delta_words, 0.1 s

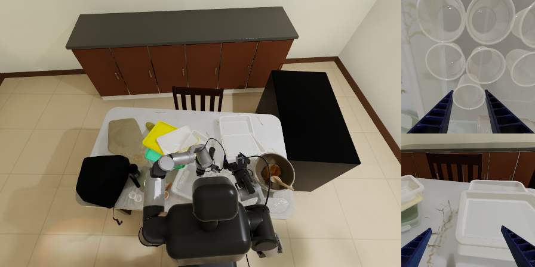R 205 1157 542, -23 25 94, 97 2 23, 103. L 0 1290 478, 0 100 1, -28 0 -96, 48. Camera 1330, 0 85 52, 100 0 0

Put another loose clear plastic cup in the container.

L up 4 tipaway 0 open 1
